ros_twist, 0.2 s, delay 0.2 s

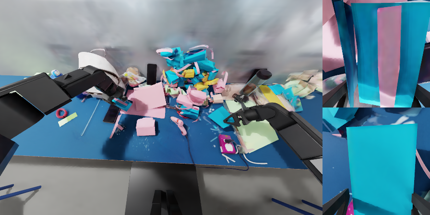R 445 -352 85, 15 44 -89, 47 -82 -33, 70. L 580 298 77, 13 -2 -99, -87 48 -13, 68. Base. Camera 218 26 602, 50 0 -87, 1 -100 0

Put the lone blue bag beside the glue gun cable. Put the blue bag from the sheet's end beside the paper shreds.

right_twist: {linear: {x: -0.032, y: 0.053, z: 0.025}, angular: {x: -0.01, y: 0.01, z: 0.12}}
right_gripper: {position: 0.067}
left_twist: {linear: {x: -0.042, y: -0.007, z: 0.002}, angular: {x: 0.02, y: -0.05, z: 0.15}}
left_gripper: {position: 0.066}
cmd_vel: {linear: {x: 0.000, y: 0.000}, angular: {z: 0.00}}
